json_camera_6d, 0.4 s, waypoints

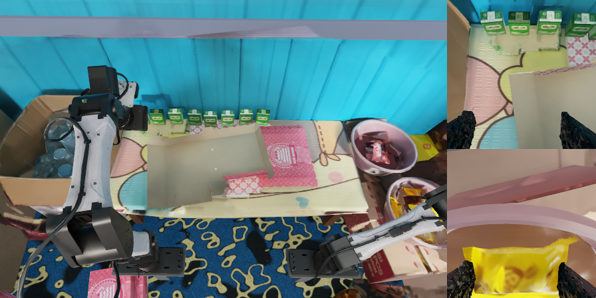R 736 214 837, -4 55 83, -23 81 -54, 61. L -260 -84 757, -1 -3 100, 100 2 1, 64. Camera 854, 1 -55 -83
{"right": {"position": [0.736, 0.214, 0.837], "rotation": [0.973, 0.210, -0.093, -0.227, 0.808, -0.544], "gripper": 0.061}, "left": {"position": [-0.260, -0.084, 0.757], "rotation": [0.016, -0.999, -0.028, 1.000, 0.016, 0.009], "gripper": 0.064}}

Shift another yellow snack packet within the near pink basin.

{"right": {"position": [0.739, 0.218, 0.841], "rotation": [0.974, 0.202, -0.105, -0.227, 0.811, -0.540], "gripper": 0.059}, "left": {"position": [-0.260, -0.084, 0.757], "rotation": [0.016, -0.999, -0.029, 1.000, 0.016, 0.008], "gripper": 0.064}}
